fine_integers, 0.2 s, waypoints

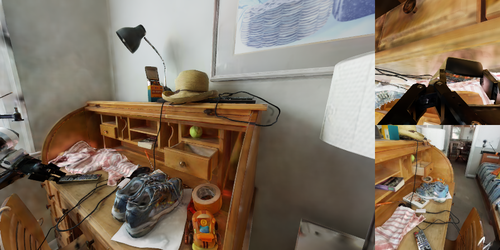R 392 301 37, 65 -48 -59, 53 84 -10, 50. Camera 316 -596 438, 77 60 -19, 62 -79 1
39216,30090,3690,5692,21550,-4188,4989

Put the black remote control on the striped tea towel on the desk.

40105,30506,3818,5588,20845,-3969,1145
